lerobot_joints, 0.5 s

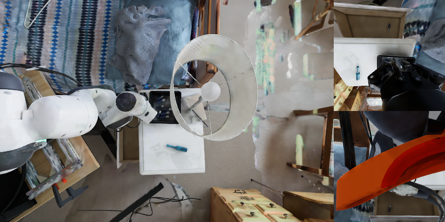R joints -33 35 7 -133 -25 176 28, 495 -184 168, 15 -2 -99, 49 87 5, 25. Camera 501 -345 1230, 6 9 -99, 84 -54 0
{"j1.pos": -32.6, "j2.pos": 34.6, "j3.pos": 6.7, "j4.pos": -133.3, "j5.pos": -24.9, "j6.pos": 176.1, "j7.pos": 27.7, "grip.pos": 28}

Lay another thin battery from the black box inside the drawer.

{"j1.pos": -36.1, "j2.pos": 37.5, "j3.pos": 10.7, "j4.pos": -125.2, "j5.pos": -22.8, "j6.pos": 169.1, "j7.pos": 23.4, "grip.pos": 28}
